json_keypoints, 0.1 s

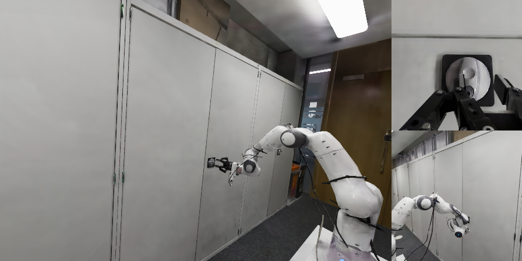R 806 31 460, 84 54 2, -2 0 100, 43. Camera -48 903 832, 80 -59 -9, -58 -81 9
{"arm": {"points": [704.6, -33.8, 457.9, 806.3, 30.7, 428.2, 805.2, 30.5, 491.4]}}

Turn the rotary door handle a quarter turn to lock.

{"arm": {"points": [725.2, -26.7, 449.9, 827.6, 36.0, 418.3, 827.5, 36.1, 481.6]}}
